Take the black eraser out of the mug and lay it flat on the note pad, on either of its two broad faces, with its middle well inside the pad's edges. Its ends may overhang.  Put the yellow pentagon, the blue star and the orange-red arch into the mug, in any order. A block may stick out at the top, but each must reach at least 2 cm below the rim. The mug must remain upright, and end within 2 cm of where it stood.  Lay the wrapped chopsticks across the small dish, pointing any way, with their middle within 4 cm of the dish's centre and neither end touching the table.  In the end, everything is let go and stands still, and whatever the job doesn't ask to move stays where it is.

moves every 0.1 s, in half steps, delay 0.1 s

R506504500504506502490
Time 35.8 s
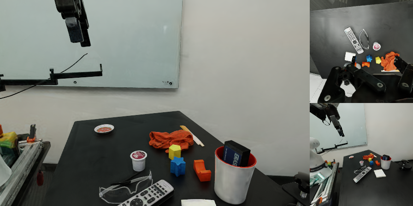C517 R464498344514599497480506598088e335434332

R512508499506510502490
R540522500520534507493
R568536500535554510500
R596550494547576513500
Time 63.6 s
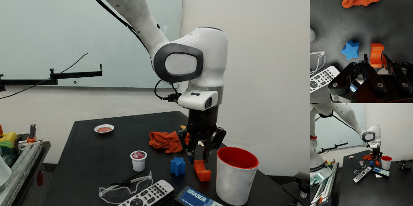C517 R534575358499600500599501513038e440438355

R516500501
R508504502
R502506500
R498504500
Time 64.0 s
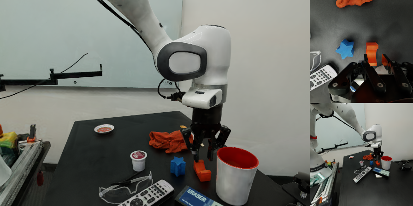C517 R537575358501600500599499512038e441438355

hold
R496498500
R496496500
R496496500
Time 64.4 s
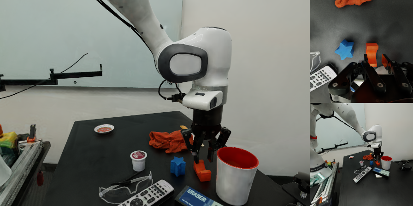C517 R537575358500600500599500512038e442439355

R496496500
R498496500
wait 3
R496510500
R496524500
R496538500
R496552500
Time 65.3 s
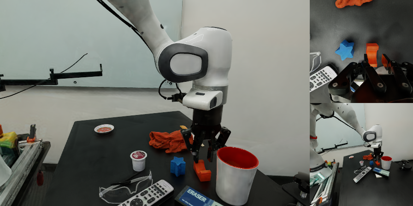C517 R536576358499600500599501512038e442439355

R500554498
R506550498
R510538497
R512526499502498494500
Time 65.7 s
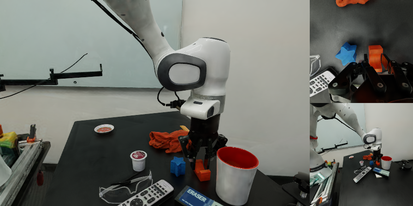C517 R534582358497600499599503511038e444441356

R514516499502498494500
R514512499502498494500
R514510499502498494500
R514510499502498494500
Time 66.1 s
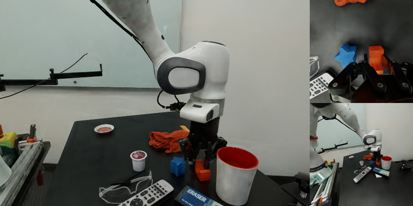C517 R535583358498600500599502511038e445442356

R510510499
R506508500
R502504500500496500461
R502502500500498500461
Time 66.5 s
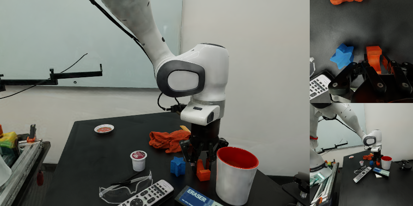C517 R536584358500600500599500511036e446443356

R502498500500498500465
R500498500500500500471
R500498500500500500471
R500498500500500500471
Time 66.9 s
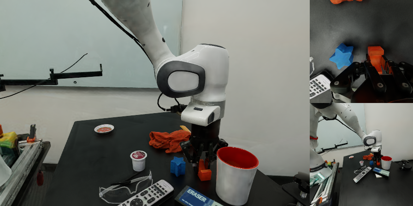C517 R536584358500600500599500512029e446443356

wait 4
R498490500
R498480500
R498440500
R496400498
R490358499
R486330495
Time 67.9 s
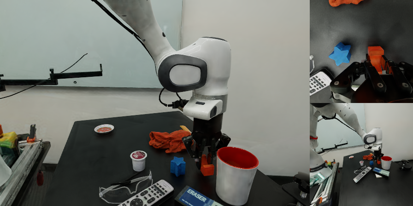C517 R538578359502600501599498512026e443440355

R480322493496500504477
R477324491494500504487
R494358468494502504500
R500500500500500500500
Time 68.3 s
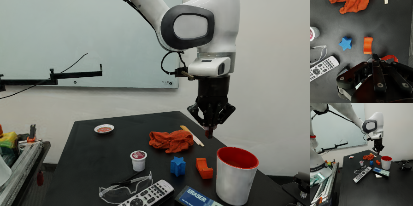C517 R539553359502600503599498513000e434432352

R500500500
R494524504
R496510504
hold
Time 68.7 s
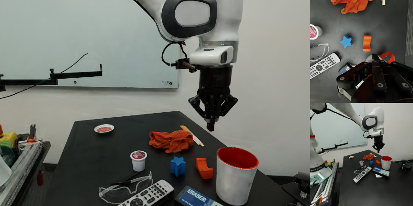C517 R540550358502600503599498513000e432430351

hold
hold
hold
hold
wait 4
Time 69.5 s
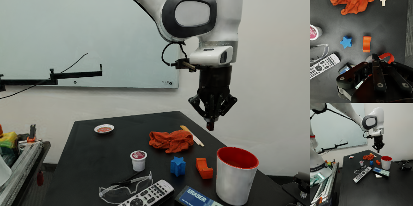C517 R540550359502600503599498514000e432430351

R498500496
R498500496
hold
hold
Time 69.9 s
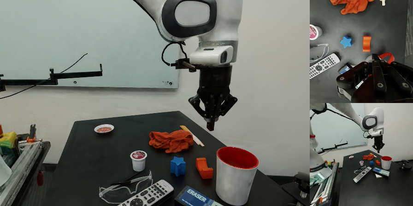C517 R540550359502600503599498514000e432430352

hold
hold
R492510506496504502540
R487518515492508504540
R489558515492506504540
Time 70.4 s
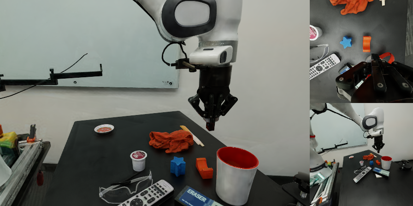C517 R539550359502600503599498512008e432430352

R490596509494502502537
R498628500496500502527
R502646494496500500518
R504618496498500500509
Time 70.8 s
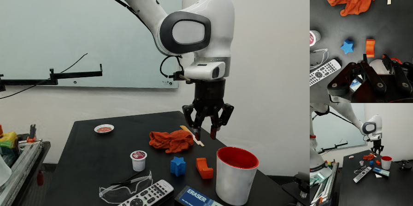C517 R538562361501600500599500511046e435433354

R506584502
R508542506
R510514507
R511502509506502500500
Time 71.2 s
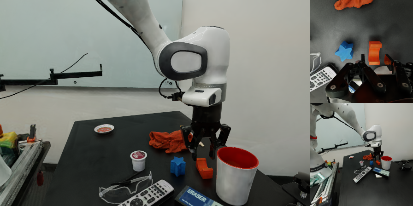C517 R537575360500600497599500511050e441439357

R511500509506502500500
R508502508
R506504506
R504504502
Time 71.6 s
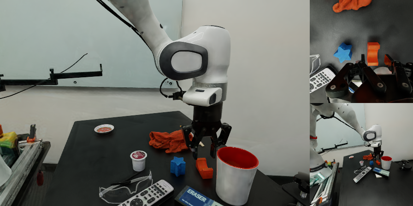C517 R538574361501600499599499510050e442439357

R502506500
R502506498
R500504500
hold
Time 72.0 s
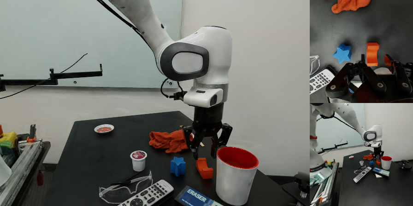C517 R538575361501600500600499509050e442439356

hold
hold
hold
hold
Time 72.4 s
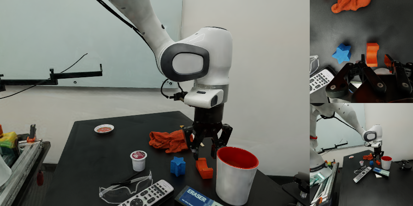C517 R538575361501600500599499510050e442440356

R498512500
R498524500
R498538500
R500548500500498500500
R504546500
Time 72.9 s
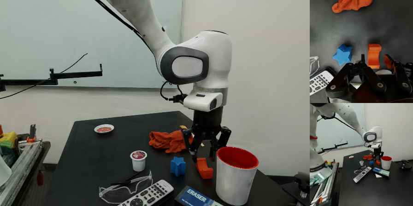C517 R537578361499600500599501510050e443441356

R508540500
R510526499
R510516499
R508506500
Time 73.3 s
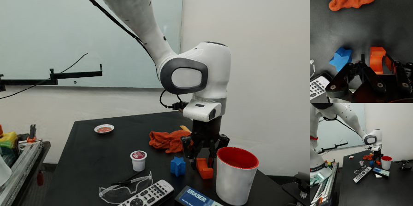C517 R537583361499600500599501511050e446444357

R508502500
R506500500
R506502500
R504502500
